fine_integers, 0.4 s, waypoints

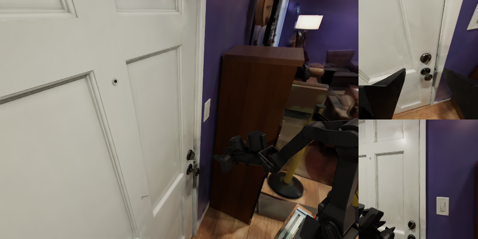R 427 -60 67, 92 6 -38, 3 -100 -9, 64. Camera 125 483 612, 61 -60 -52, -71 -70 -3
42700,-6035,6681,-25407,344,-16926,6409

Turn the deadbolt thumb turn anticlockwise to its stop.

52625,-8757,-4956,-23030,173,-19171,5073
